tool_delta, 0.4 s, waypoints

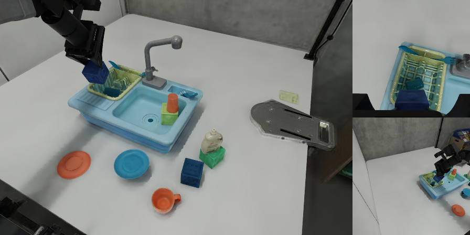R -253 357 564, 13 80 58, 98 -1 -21, 42. Camera 566, 1 72 69, 100 -1 0

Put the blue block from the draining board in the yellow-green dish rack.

R535520542499528502458
